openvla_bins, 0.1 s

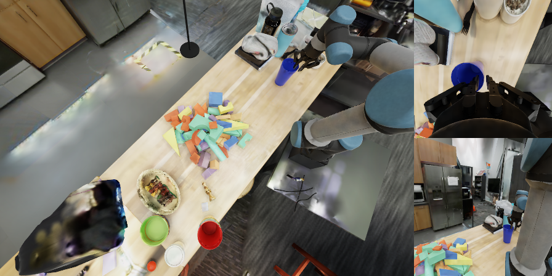R 473 -366 913, -7 26 96, 88 47 -6, 20. Camera 917, 0 -30 -95

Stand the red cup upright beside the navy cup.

128 127 123 127 128 128 90
